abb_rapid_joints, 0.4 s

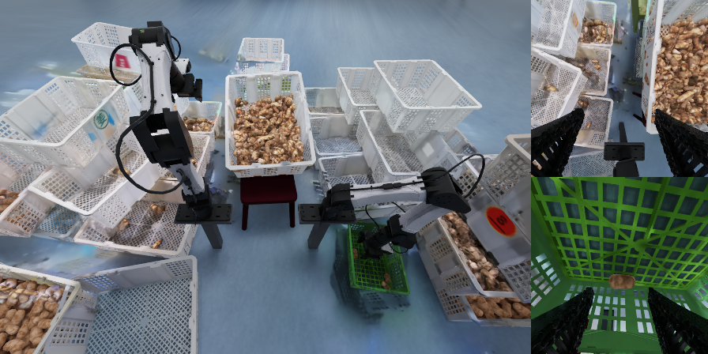R joints -101 152 52 -2 1 -9, -46 -439 63, 2 22 -98, -100 4 -1, 72. L joints 13 78 100 -85 7 10, 276 275 619, 47 -2 -88, 1 -100 2, 94. Camera -404 7 1039, 62 -1 -78, 0 -100 1
T_ROB_R: MoveAbsJ [-100.9,152.4,51.7,-1.6,0.5,-8.9], vmax, fine, tool0;
T_ROB_R: g_MoveTo 72.1;
T_ROB_L: MoveAbsJ [12.8,77.7,100.0,-85.0,7.1,9.9], vmax, fine, tool0;
T_ROB_L: g_MoveTo 94.0;

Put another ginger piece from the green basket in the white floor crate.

T_ROB_R: MoveAbsJ [-101.3,155.2,52.7,-4.1,2.0,-9.0], vmax, fine, tool0;
T_ROB_R: g_MoveTo 72.2;
